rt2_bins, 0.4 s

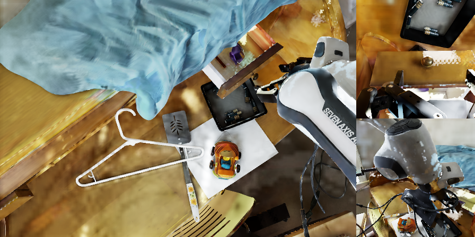R 576 -138 249, 48 18 -86, -32 95 3, 81. Camera 401 183 968, 21 -8 -97, -36 -93 0

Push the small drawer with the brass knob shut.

0 140 132 96 131 117 128 0
